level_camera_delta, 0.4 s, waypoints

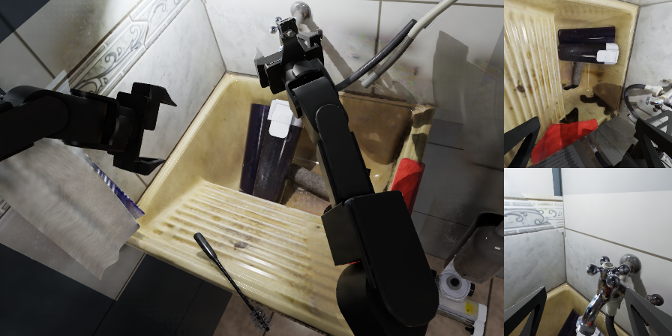R -42 431 594, -31 0 95, 95 -3 31, 79. L -259 441 418, 27 82 50, 35 -57 75, 99. Camera 986, -18 80 57, 98 21 0

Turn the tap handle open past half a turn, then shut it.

R512500501499503503501 L503500499
